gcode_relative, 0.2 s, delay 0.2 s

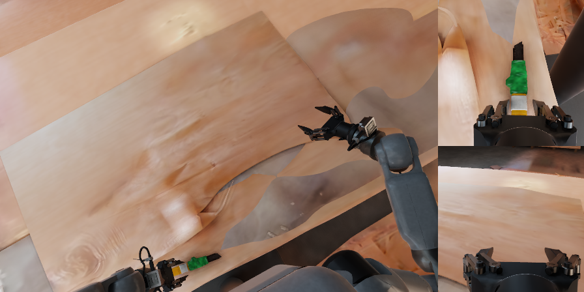R 420 -471 193, 77 27 -59, 34 -94 2, 89. L 179 113 22, -7 -48 -88, -99 13 1, 43. Camera 167 -12 1210, 28 -14 -95, -45 -89 0

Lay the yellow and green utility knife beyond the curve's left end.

T2 G91 G1 X0.0 Y-0.2 Z-0.6 A0.0 B0.0 C0.0 S41.7
